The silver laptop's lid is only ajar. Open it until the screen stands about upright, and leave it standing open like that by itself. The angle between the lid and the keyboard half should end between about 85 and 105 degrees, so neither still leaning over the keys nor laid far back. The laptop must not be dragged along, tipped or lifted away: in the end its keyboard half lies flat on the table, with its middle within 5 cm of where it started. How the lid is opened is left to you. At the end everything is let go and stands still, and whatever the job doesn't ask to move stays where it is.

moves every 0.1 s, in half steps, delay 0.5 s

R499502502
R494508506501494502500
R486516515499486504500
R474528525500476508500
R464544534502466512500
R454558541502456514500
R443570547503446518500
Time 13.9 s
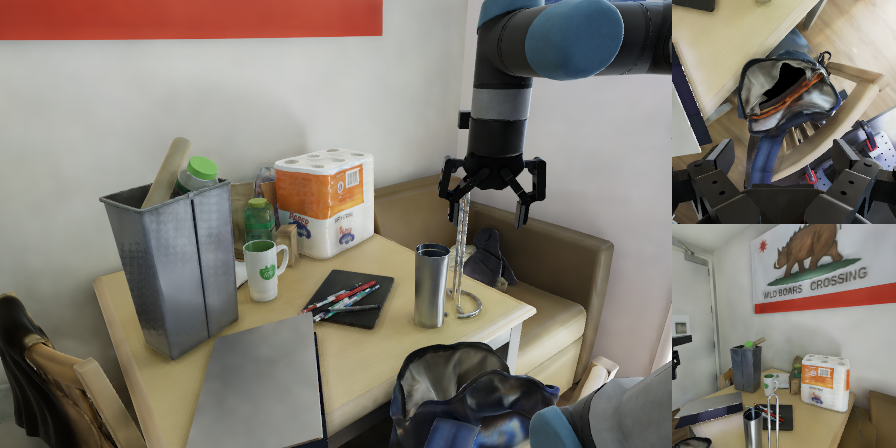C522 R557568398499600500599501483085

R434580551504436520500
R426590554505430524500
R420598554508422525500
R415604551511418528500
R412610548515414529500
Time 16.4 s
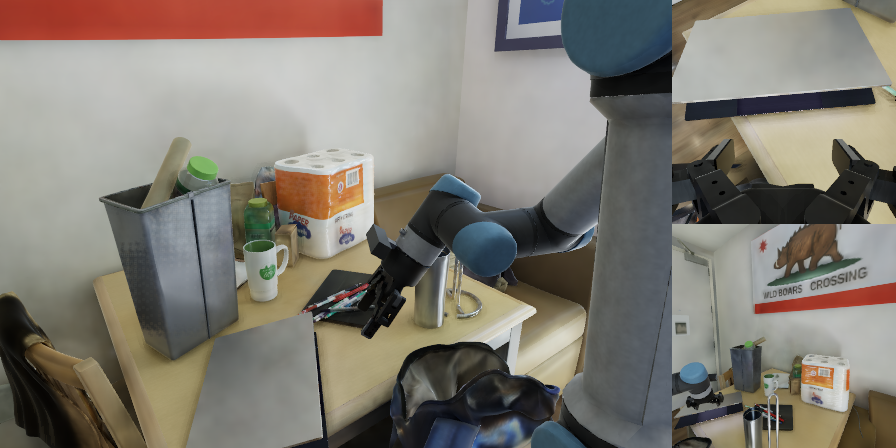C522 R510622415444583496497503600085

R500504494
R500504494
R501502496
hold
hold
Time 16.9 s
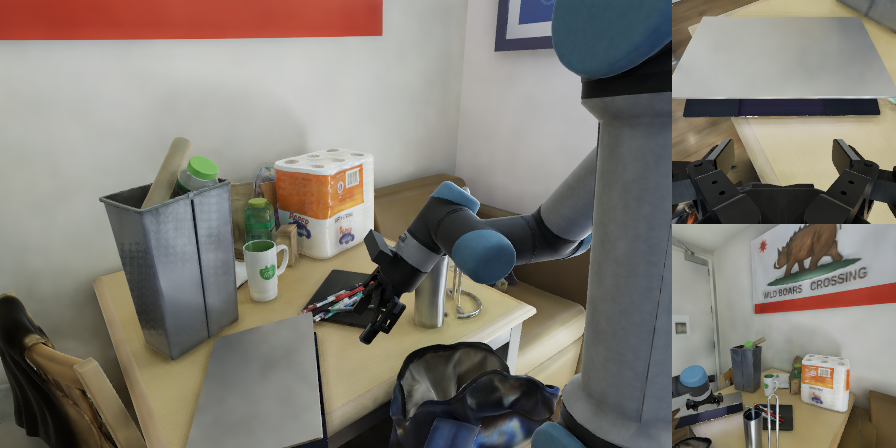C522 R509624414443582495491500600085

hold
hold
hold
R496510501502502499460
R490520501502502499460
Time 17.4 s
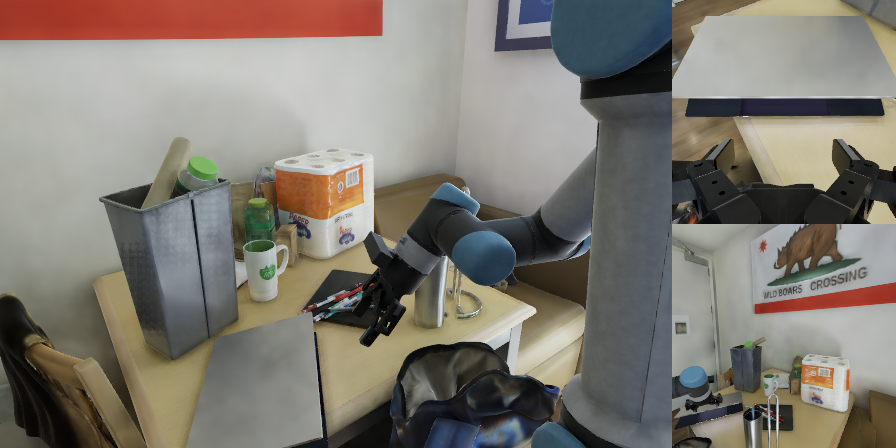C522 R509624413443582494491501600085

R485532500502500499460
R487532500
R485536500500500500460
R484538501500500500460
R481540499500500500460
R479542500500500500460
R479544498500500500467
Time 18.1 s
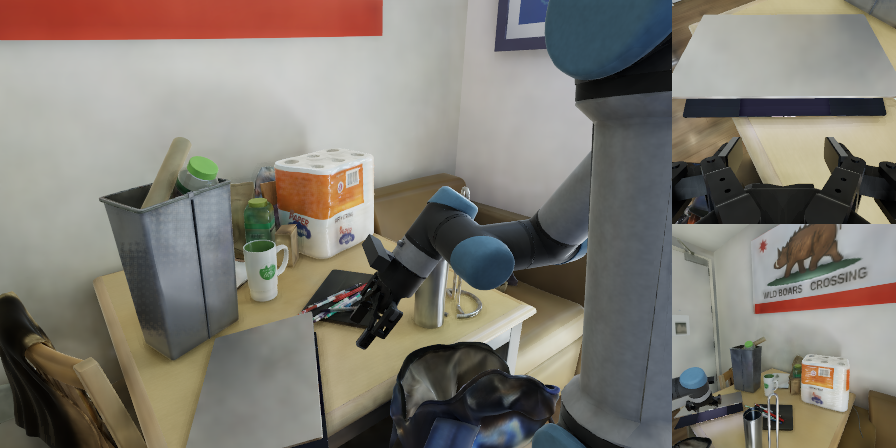C522 R508626413443582495491500600065

R481538499500500500481
R481538499500500500493
R479538500502500499495
R477540501
R473540502
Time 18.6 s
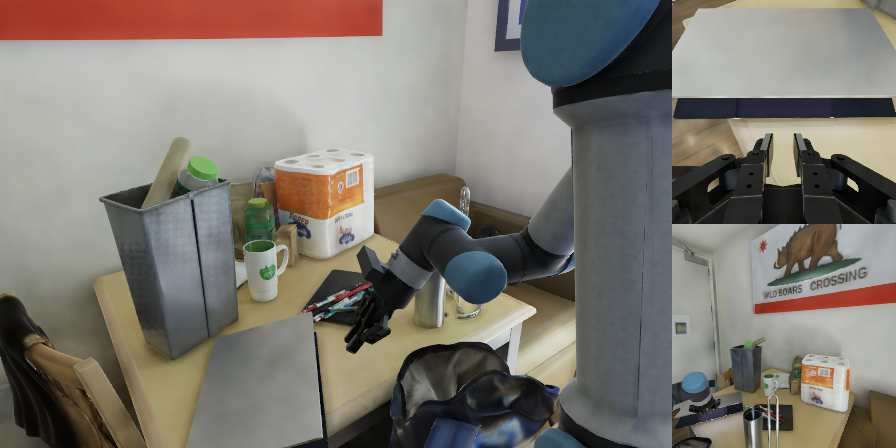C522 R505632413443582494491501600013

R473540502
R476534503
R473532502
R470532503
R467532502
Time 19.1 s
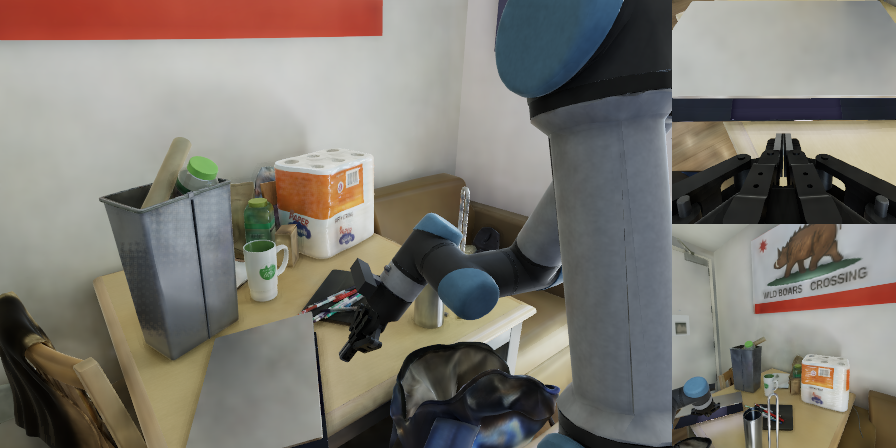C522 R502638412443582494491501600001

R467530502
R463528503
R461524503
R463520503
R463514503
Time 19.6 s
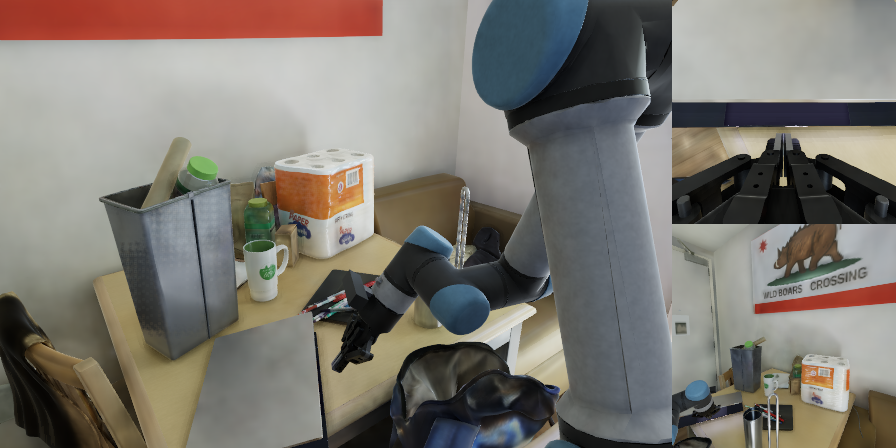C522 R498643412443582494491501600001

R463510503
R470494503
R478480504
R483464505
R485452505
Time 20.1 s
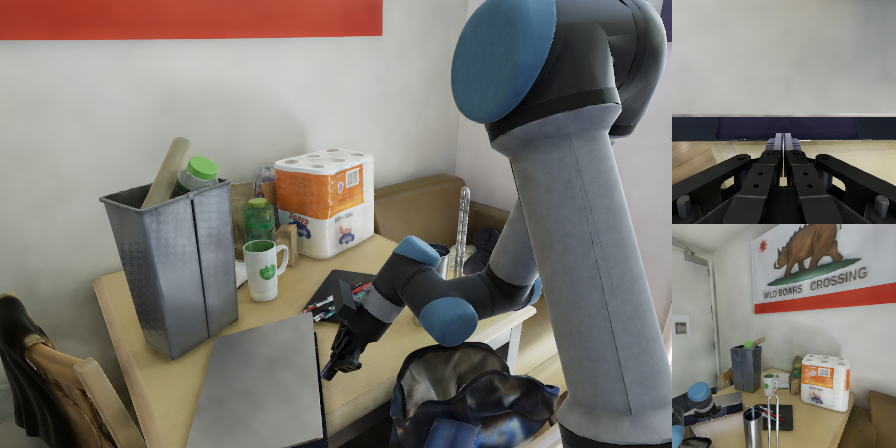C522 R493647411443582494491501600001

R480434504
R474422504
R463402503
R452388502
R439378500
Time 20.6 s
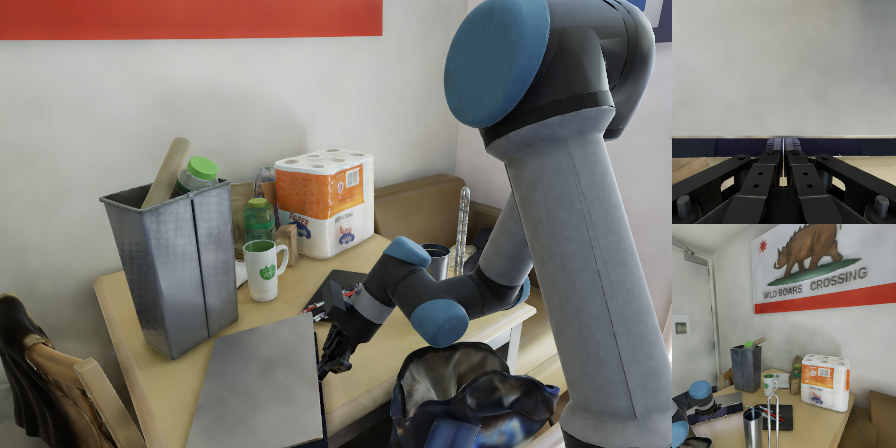C522 R489647411443582494491501600001

R429374499
R418378498
R409382496
R401392497
R394400495
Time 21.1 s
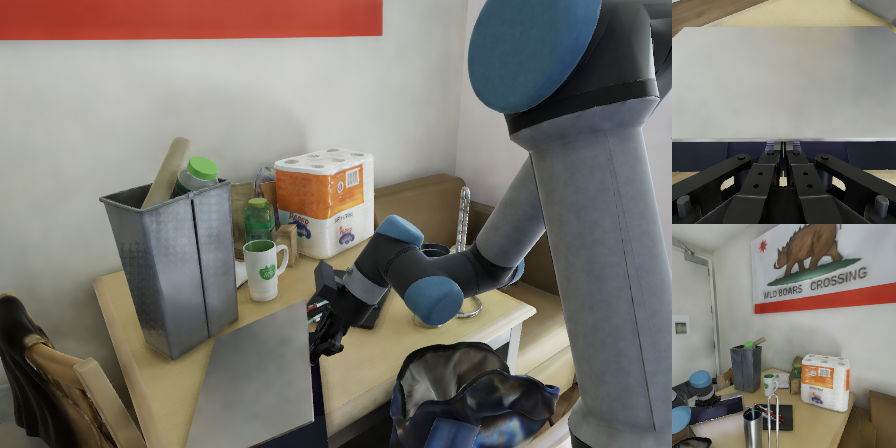C522 R485635410444582494491501600001

R406420495
R420436497
R434450497
R443462498
R448468499
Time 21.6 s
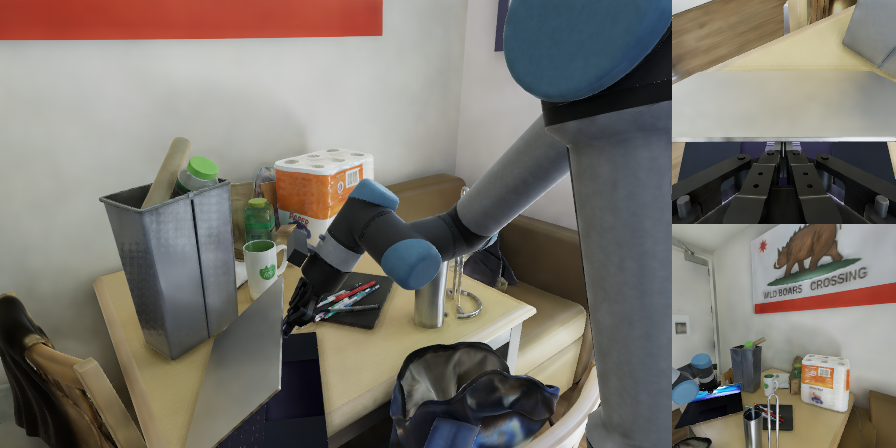C522 R473619410444582494491501600001

R460476500
R460478500
R458480500
R456480499
R452480500
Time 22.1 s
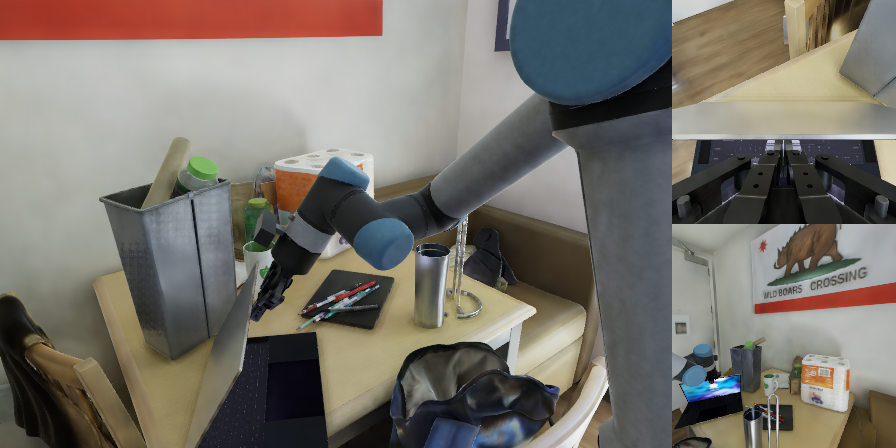C522 R462610409443582494491501600001

R452482500
R460486500
R460488500
R458488500
R456490501
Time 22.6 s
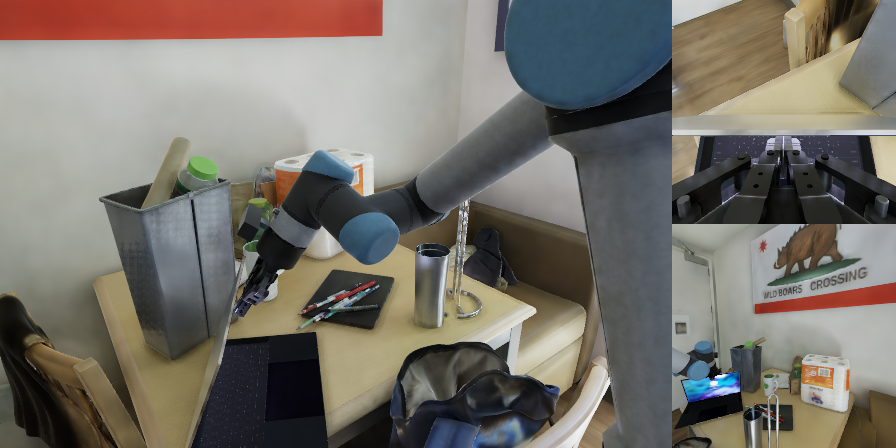C522 R456607408443582494491500600001

R456490501
R458492500
R460492500
R469494501
R471496500
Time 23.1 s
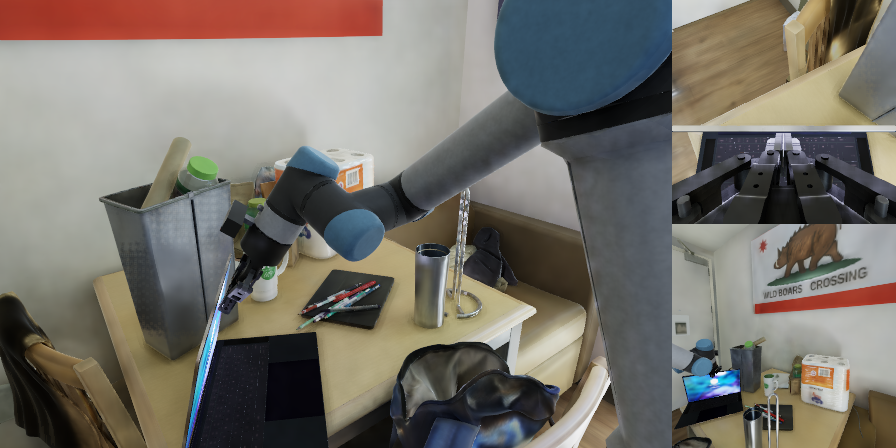C522 R450605407443582495491500600001

R473496500
R473496502
R473498502
R475498501
R477498501
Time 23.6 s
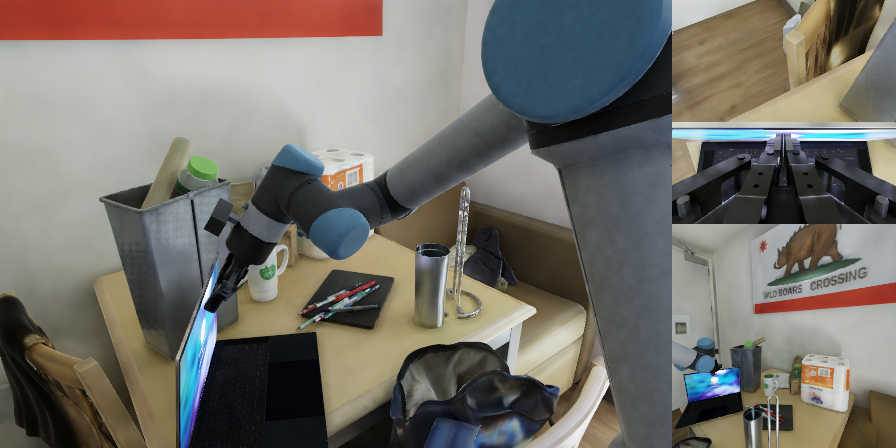C522 R444604407443582495491500600001

R480498502
R482498501
R482498501
R484498503
R486498502
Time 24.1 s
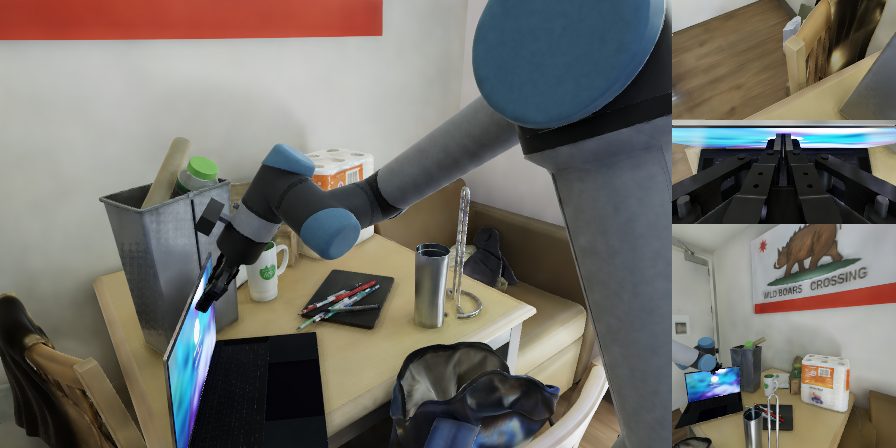C522 R441604407443582495491500600001

R488500502
R488500502
R488500502
R488500502
R489498503
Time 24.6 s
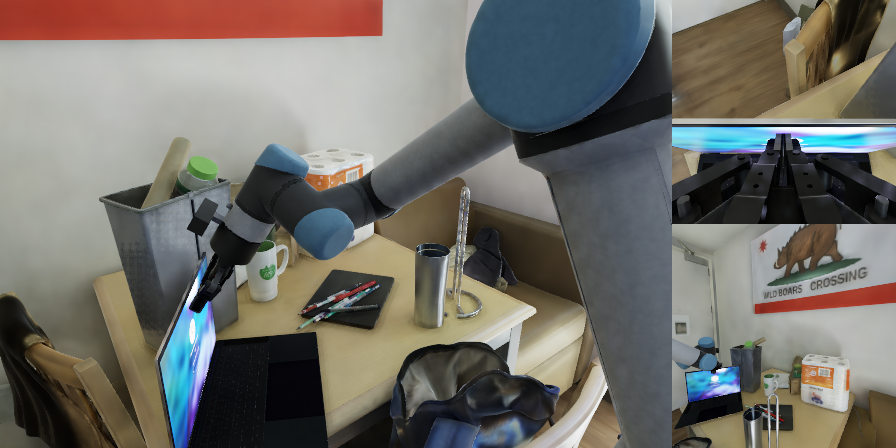C522 R439604407443582495491500600001

R489498503
R489498503
R489498503
R489498503
R489500503
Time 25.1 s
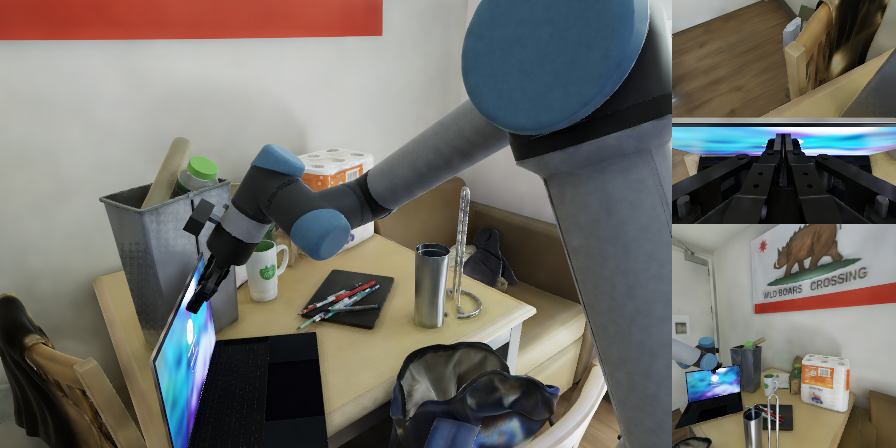C522 R437604406443582495491500600001

R489500503
R490498503
R492498502
R495498504
R497498503
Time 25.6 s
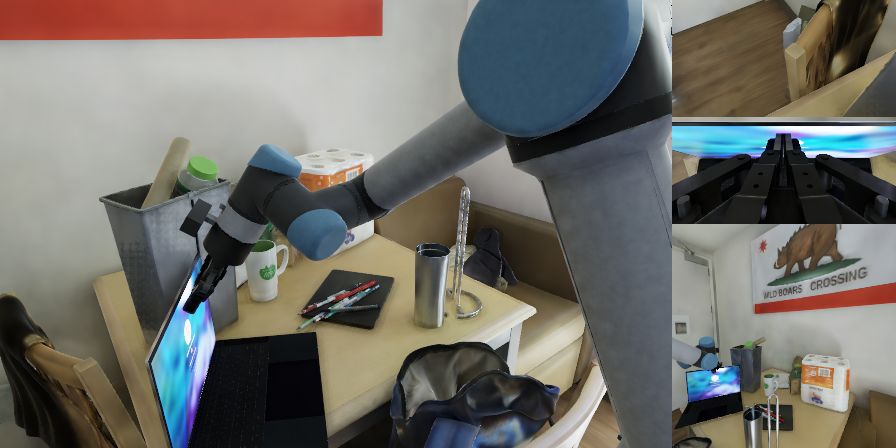C522 R436604406443582494491500600001

R497498503
R497498503
hold
hold
hold
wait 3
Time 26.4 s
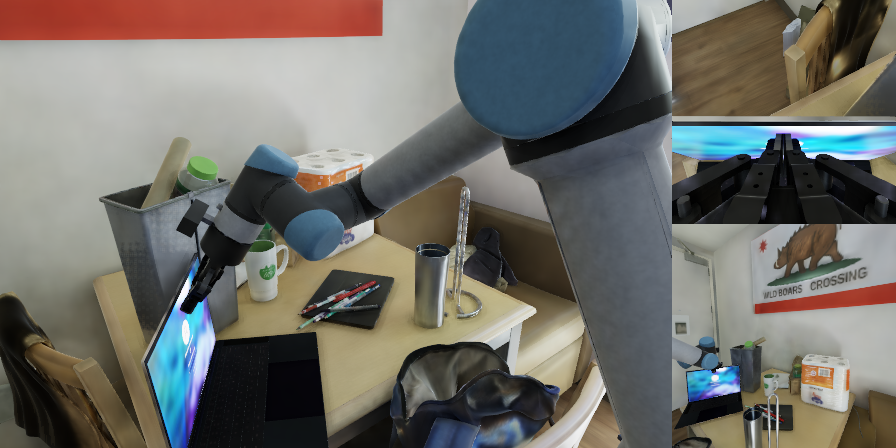C522 R435604406443582495491500600001

R517484501500500500540
R534468502500500500540
R562442504498500501540
R585422505498500501540
R602406507498500501540
R613398507500500500540
R607404507500500500540
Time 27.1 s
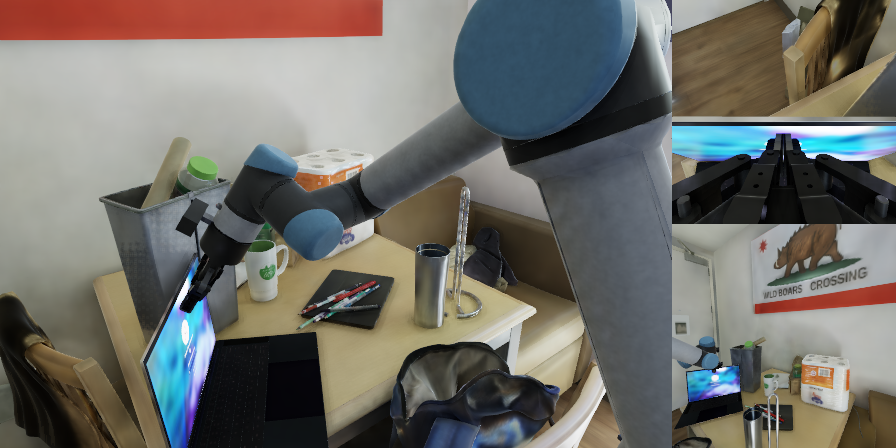C522 R435604407443582495491500600001

R598414506500500500540
R571438501500500500532
R548460500498500501519
R529478498498500501506
R516490497
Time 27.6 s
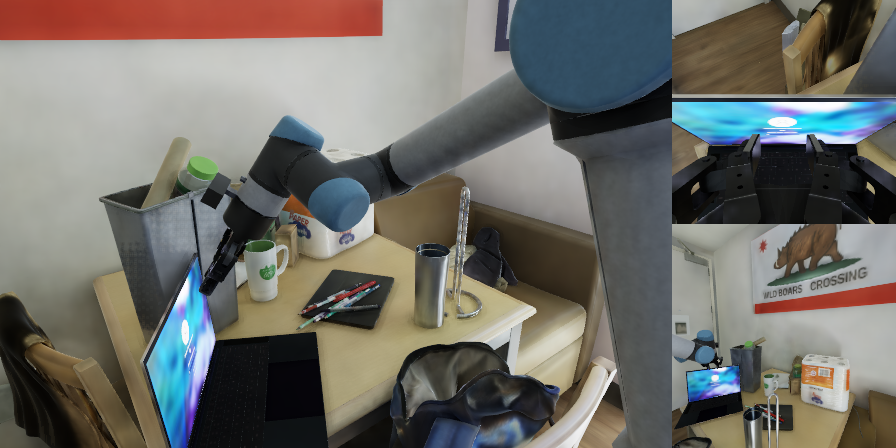C522 R447592408443582495491500600047

R510496497
R507498496
R505500496
R503500497
hold
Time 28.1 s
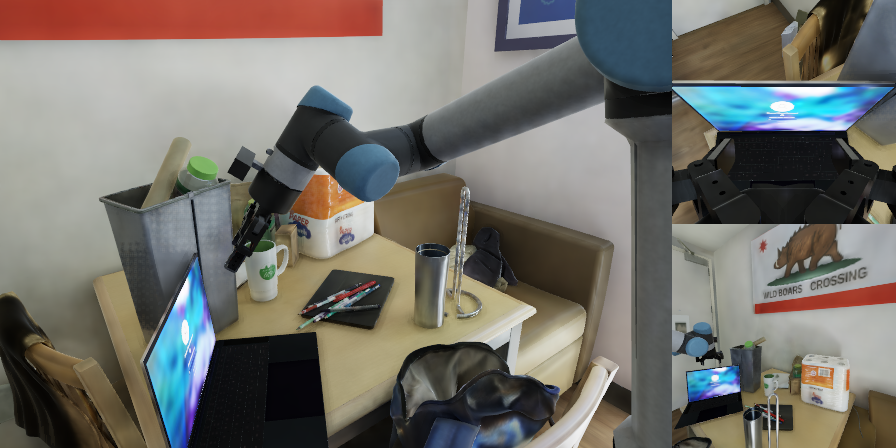C522 R456583409443582495491500600085

hold
hold
hold
hold
hold
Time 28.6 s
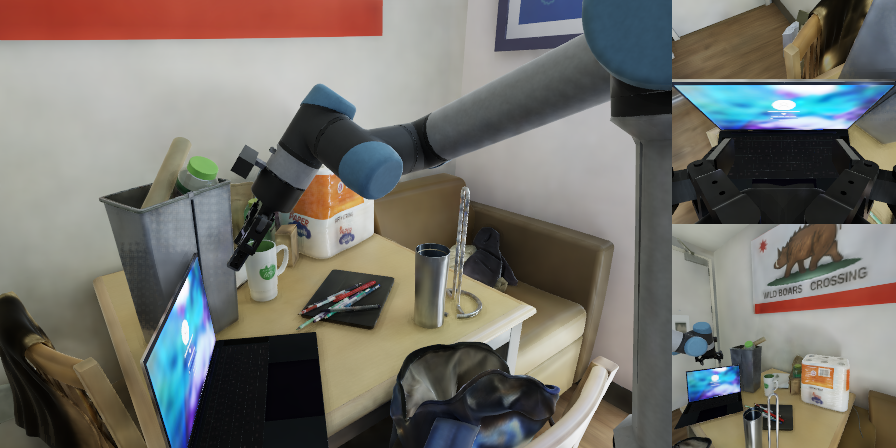C522 R457583409443582495491500600085

hold
hold
hold
hold
hold
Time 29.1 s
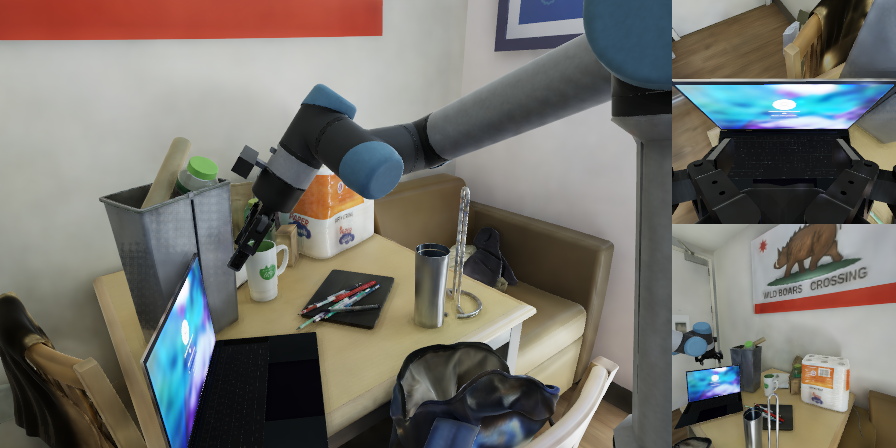C522 R457583408443582494491501600085

hold
hold
hold
hold
hold
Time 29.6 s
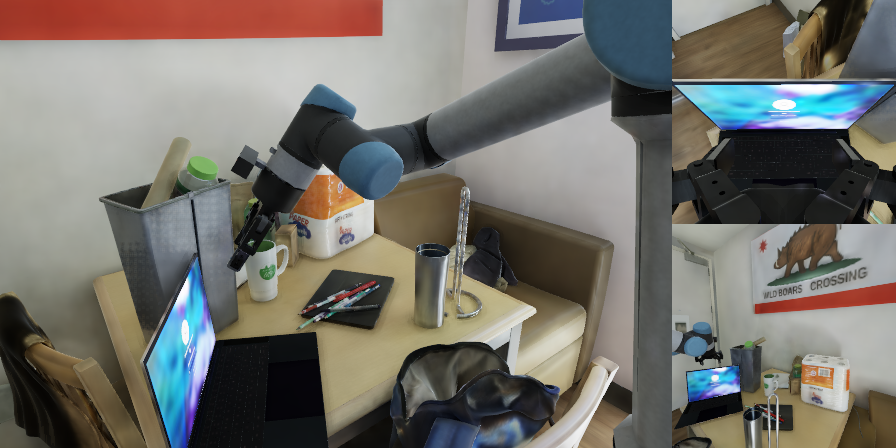C522 R457583409443582495491500600085

done
